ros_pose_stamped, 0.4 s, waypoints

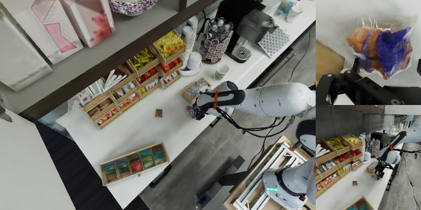R 580 51 29, 25 26 -93, -68 74 2, 88. Camera 390 517 1037, 33 -29 -90, -65 -76 0
pose: {position: {x: 0.5797, y: 0.0509, z: 0.0287}, orientation: {x: -0.356, y: 0.916, z: 0.076, w: 0.168}}
gripper: {position: 0.0878}

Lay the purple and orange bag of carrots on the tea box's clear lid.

pose: {position: {x: 0.5819, y: 0.0464, z: 0.0074}, orientation: {x: -0.354, y: 0.919, z: 0.065, w: 0.161}}
gripper: {position: 0.0877}
